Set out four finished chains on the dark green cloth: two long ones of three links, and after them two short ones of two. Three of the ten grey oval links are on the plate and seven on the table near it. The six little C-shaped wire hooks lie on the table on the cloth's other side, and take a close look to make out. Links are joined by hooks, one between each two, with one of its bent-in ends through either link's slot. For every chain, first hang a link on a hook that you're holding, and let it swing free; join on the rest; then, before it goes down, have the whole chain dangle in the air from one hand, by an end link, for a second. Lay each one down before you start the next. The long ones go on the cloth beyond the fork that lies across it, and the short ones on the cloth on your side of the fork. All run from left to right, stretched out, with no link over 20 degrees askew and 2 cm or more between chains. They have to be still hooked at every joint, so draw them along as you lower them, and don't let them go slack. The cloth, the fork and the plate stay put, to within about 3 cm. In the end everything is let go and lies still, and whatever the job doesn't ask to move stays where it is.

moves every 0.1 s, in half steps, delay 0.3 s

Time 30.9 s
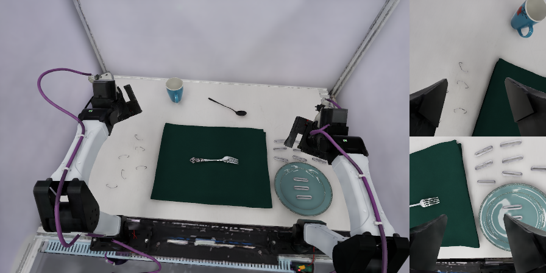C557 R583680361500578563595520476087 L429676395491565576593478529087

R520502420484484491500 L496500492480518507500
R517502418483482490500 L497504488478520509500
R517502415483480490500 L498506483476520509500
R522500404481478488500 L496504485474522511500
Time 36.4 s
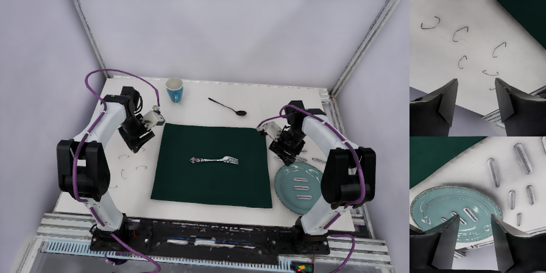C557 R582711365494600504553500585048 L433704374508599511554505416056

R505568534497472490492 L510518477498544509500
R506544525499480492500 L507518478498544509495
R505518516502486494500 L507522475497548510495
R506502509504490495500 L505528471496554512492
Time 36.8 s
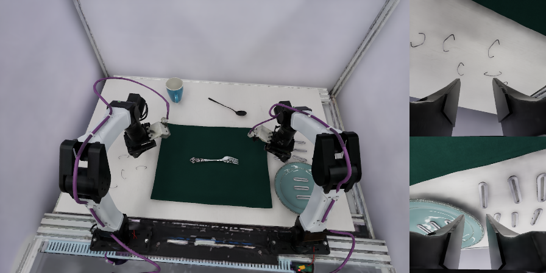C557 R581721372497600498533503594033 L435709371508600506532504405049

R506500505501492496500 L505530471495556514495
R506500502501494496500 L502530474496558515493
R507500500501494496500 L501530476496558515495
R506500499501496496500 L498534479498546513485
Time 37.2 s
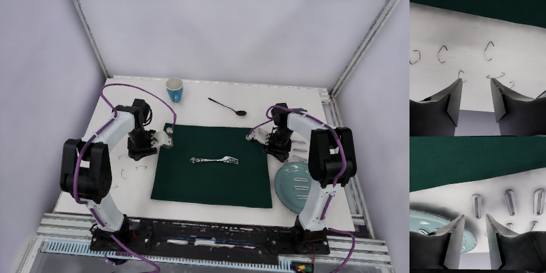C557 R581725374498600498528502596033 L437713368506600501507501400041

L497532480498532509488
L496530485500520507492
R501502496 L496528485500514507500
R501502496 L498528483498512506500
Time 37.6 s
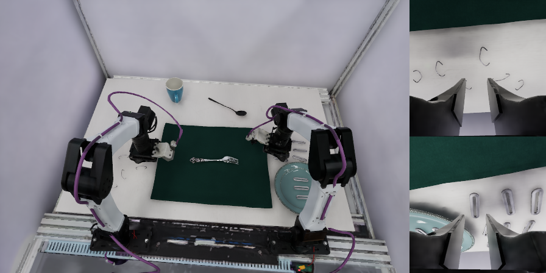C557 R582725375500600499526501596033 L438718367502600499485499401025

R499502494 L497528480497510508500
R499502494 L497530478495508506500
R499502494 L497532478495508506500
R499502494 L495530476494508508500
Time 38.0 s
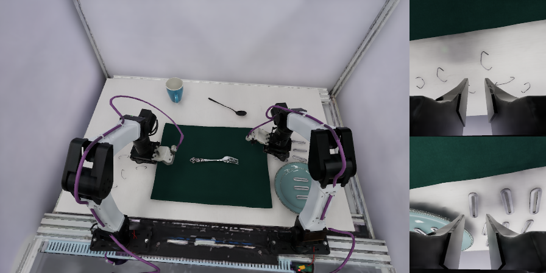C557 R582725375501600499526501597033 L438721367502600500480501402025

R499502494 L495524476494506508500
L494518478495504506500
L494516478494504505500
L492516477494504505500
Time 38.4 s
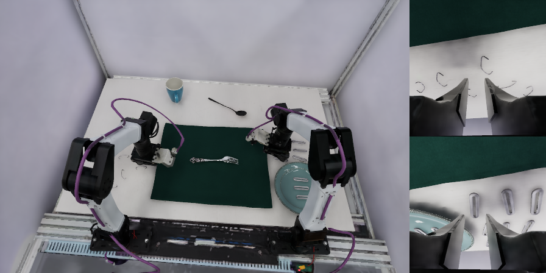C557 R582725374501600498526501597033 L439723367502600501478501402025

L492514477492504507500
L494512478494502505500
L497506488
L498504493
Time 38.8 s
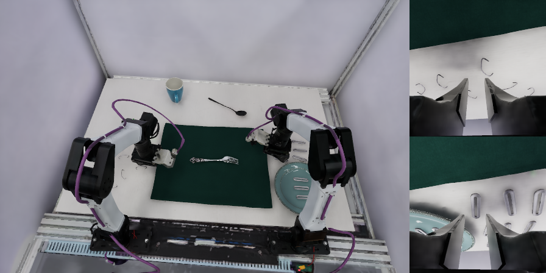C557 R582725374501600498526502597033 L439724366502600500477501403025

hold
hold
hold
R499502502 L503508500
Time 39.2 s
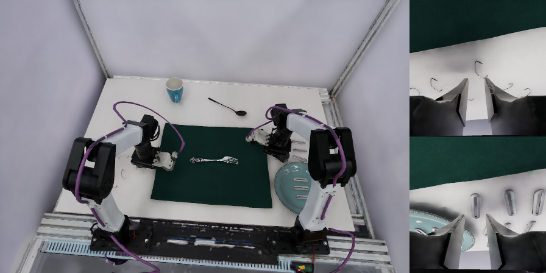C557 R582725374501600498526502597033 L438725364500600499476499403025

R496508502 L507518500
R496512502 L510520500
R494516501 L512518501
R497520500 L508508503
R497522500 L504502505
R500524500
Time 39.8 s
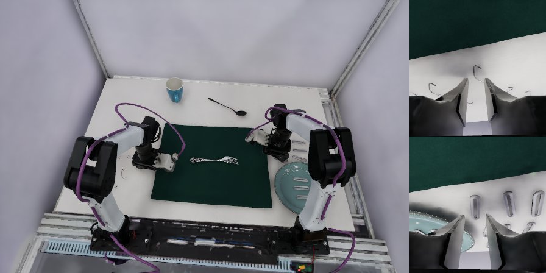C557 R581726374501600499525501597033 L439727364499600498475498403025

R500524500
R500522497 L500506500
R501520496 L500510500
R501520496493500500500 L500512500
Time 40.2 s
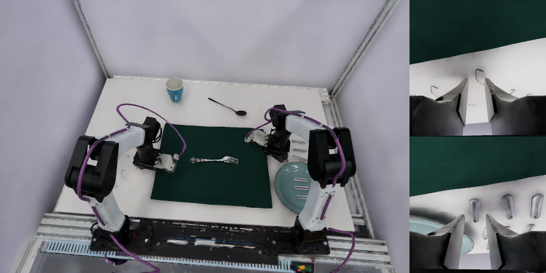C557 R581727375500600500525500597033 L439727364500600499475499403025

R501520496493500500500 L500512500
R501518496493500500500 L502508501
R501514496 L500506500
R500506500
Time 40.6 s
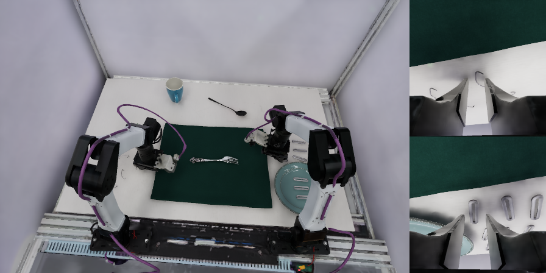C557 R581728375500600500525500597033 L439729364500600498475498403025

R502504501
L500504497
L500504497
L500504497
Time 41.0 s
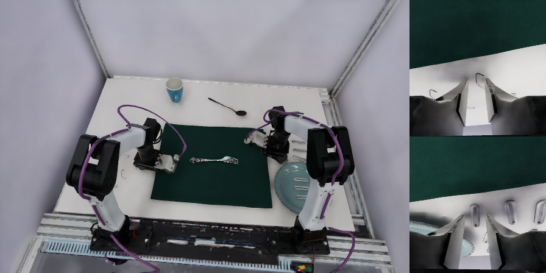C557 R581729374501600499525501597033 L439729364500600499475499403025

L500504497
L498504496
L500504497
R500504500500500500494 L498502496499500502494
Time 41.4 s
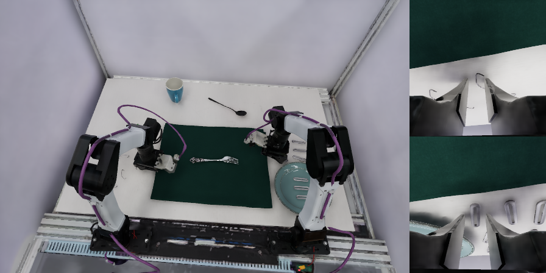C557 R581729374501600498525502597033 L439729364500600499476499403025

R500504500500500500494 L498502496499500502494
R500504500500500500488 L498502496499500502488
R498504496499500502488 L500502497497500500489
R499504494497500500488 L500502497498500499490
R497502490496500502489 L501502498498500499493
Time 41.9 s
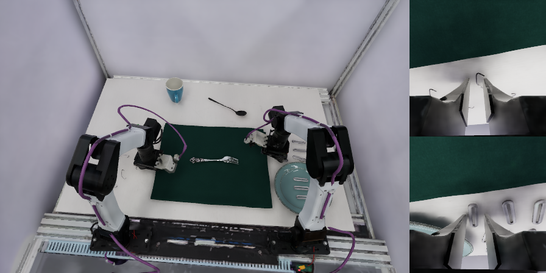C557 R581729375501600499525500597025 L439729364499600499476499403018

R498502489496500502491 L502502501498500499495
R498502489496500502493 L503502502
R497502490496500502495 L504502505
R497504490496500502495 L504502505
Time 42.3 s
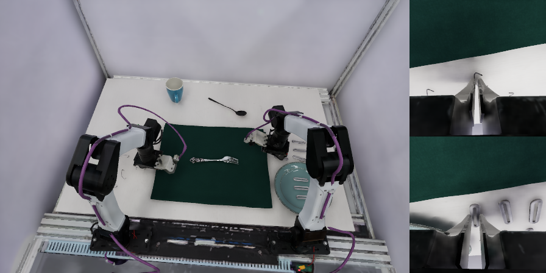C557 R581729376502600500525499597012 L439729363498600498477497403003

R497502490496500502504 L504502505
R496488492 L502488507
R496474492 L504474505
R492456491505504516500 L506458505506494485500
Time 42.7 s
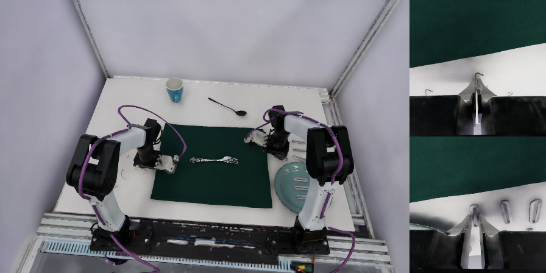C557 R581729376502600500525499597012 L439729363498600497477497403001

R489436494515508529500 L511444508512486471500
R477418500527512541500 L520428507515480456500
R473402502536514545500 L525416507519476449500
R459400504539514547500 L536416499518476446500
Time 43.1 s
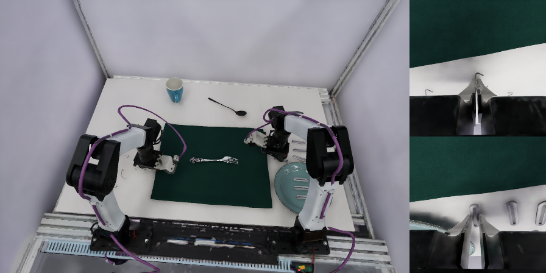C557 R579728373496600497526504596012 L439729363500600498478498403001

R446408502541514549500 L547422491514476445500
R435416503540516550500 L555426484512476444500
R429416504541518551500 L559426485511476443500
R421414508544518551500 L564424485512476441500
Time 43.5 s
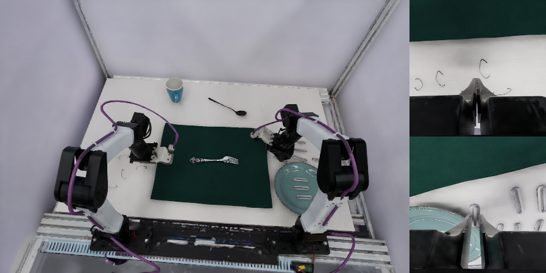C557 R576719369478597506532501595012 L441720365518598508489510401000

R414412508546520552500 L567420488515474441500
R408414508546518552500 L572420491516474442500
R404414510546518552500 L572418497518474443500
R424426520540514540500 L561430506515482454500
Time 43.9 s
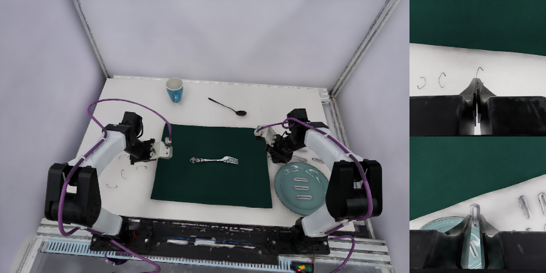C557 R567711364458589520540499591012 L447712362538591515504515401000

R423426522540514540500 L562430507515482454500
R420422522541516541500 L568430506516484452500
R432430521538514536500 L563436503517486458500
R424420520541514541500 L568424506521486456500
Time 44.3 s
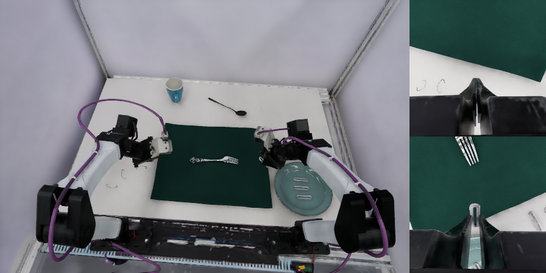C557 R556705360443575533548497588012 L454705360552581526520518404000

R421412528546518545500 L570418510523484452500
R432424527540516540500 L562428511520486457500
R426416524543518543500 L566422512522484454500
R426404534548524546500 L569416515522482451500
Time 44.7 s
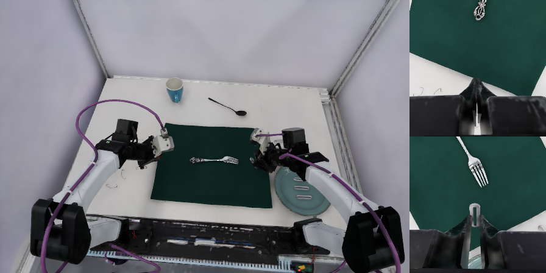C557 R544702356434562543553498585012 L462700359562570535533517407000

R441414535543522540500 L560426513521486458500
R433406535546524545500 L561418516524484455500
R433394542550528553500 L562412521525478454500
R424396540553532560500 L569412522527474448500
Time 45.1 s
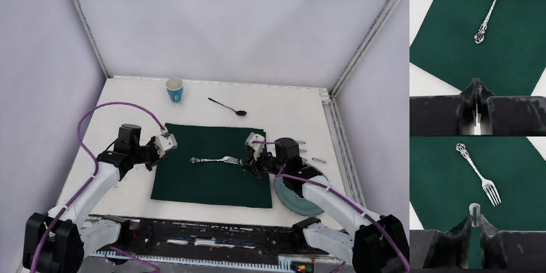C557 R534701353428550548555500584012 L469696358569559542542515410000

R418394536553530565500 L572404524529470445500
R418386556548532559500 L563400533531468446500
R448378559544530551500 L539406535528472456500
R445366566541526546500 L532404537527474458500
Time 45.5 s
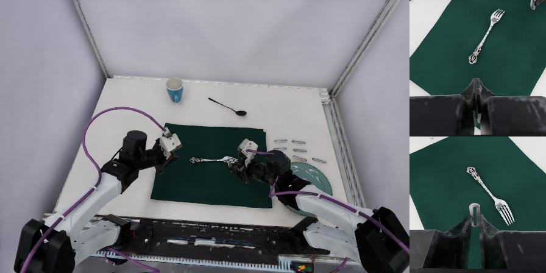C557 R521701351424533555559500581012 L480693356575543550552510415000

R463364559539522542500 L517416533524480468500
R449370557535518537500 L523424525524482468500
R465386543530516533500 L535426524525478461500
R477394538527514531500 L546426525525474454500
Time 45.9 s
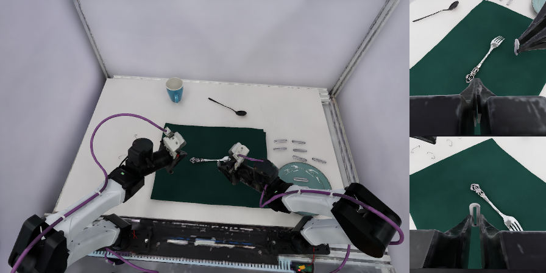C557 R513699355425522563564500577012 L487687359574529560561506421000

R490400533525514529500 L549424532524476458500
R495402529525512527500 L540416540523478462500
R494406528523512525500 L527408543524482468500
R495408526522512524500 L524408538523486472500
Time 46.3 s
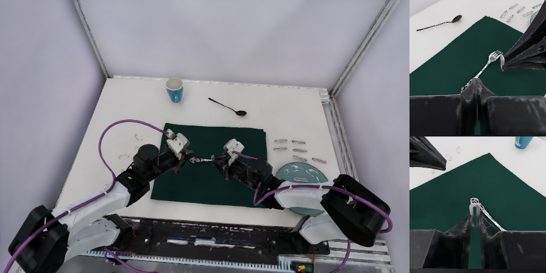C557 R509697357426518564565500576012 L493687359573522564565503424000

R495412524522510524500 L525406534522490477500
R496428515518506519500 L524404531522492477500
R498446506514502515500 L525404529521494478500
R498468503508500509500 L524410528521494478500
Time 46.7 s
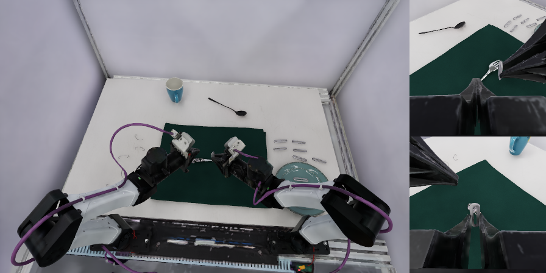C557 R509692360428512568568499573012 L497687362570517570570500429000

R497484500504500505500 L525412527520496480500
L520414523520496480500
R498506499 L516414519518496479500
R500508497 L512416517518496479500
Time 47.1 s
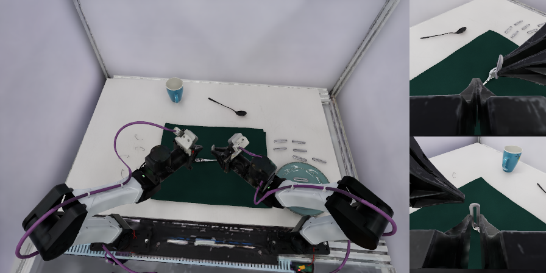C557 R509684361428502570570499572012 L500686364569515571571500430000

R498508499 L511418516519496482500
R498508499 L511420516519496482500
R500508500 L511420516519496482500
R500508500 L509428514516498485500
